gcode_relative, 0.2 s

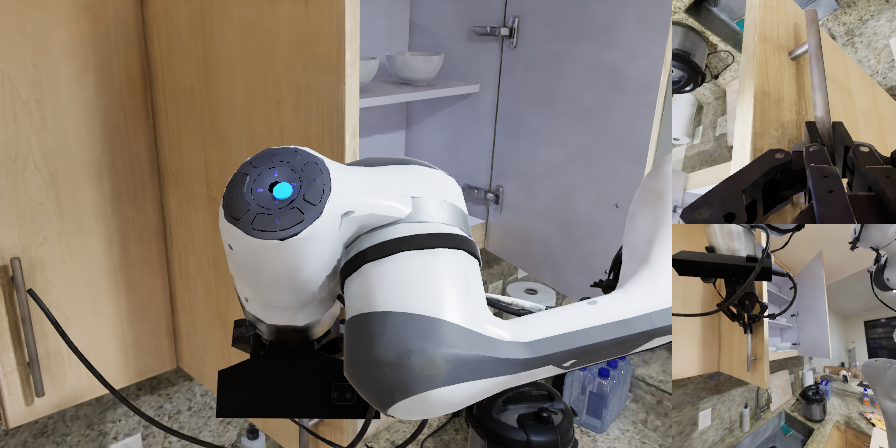R 322 299 770, 53 -36 -76, 56 83 0, 13. Camera -199 604 1144, 78 -53 -34, -56 -83 0

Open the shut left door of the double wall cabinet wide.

G91 G1 X-0.5 Y0.8 Z0.7 A0.2 B-0.1 C0.1 S29.0
